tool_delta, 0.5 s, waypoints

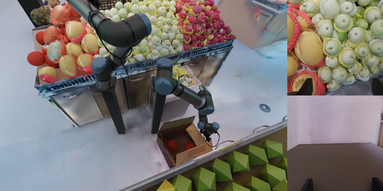R 694 1550 536, -4 100 -3, 43 -1 -90, 87. L -381 422 1107, -1 88 47, 100 0 3, 88. Camera 1891, 0 80 59, 100 0 0

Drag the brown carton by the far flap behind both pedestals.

R468498506500496501501
